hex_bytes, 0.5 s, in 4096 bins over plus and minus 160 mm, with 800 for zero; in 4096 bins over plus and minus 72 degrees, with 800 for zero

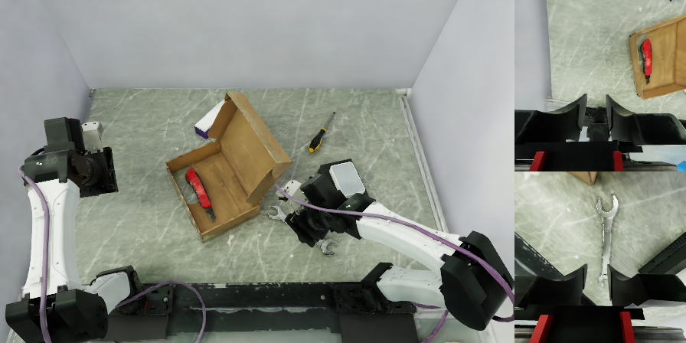R 139 899 358, -39 88 27, 59 1 81, 40. L -354 743 404, -9 87 49, 98 -1 20, 40. Camera 958, 1 85 52, 100 -1 0

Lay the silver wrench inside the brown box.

7928B38FD7F77FB8008DD8008008008008008008CB
